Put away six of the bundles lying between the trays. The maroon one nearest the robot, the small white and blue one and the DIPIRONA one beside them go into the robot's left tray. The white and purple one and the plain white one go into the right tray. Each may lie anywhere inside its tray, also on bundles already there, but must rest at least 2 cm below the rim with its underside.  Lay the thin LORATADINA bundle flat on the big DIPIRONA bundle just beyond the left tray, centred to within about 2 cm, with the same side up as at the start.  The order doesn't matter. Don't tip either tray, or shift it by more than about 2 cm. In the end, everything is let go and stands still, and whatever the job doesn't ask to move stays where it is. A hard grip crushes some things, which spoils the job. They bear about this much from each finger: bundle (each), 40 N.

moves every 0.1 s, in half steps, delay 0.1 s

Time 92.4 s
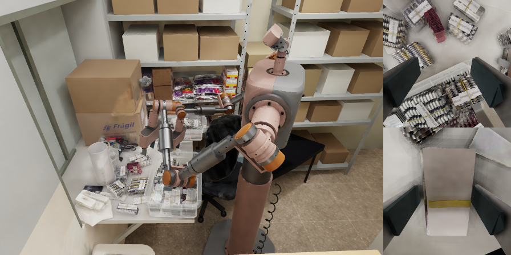C535 R475749538482598510550500586060e560687569 L446706490477597512547501588060e483678415

R500500500500500500492
R500500500500500500492
R500500500500500500492
R500500500501500502492
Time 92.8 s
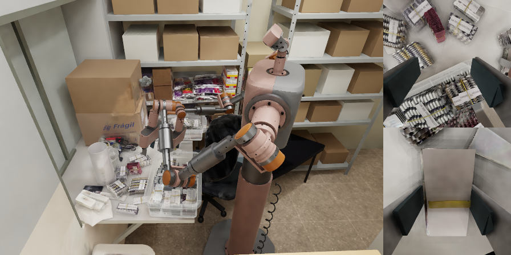C535 R475749538482598510550500586048e560687569 L446706490477597512547501588060e483678415

R500500500500500500492
R500500500500500500492
R500500500500500500495
R500500500500500500495
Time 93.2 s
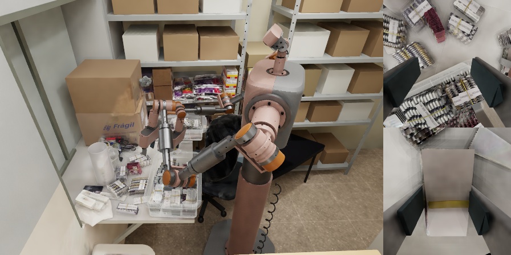C535 R475748538482598510550500587045e560687569 L446706490477597512547501588060e483678415

R500500500500500500506
hold
hold
hold
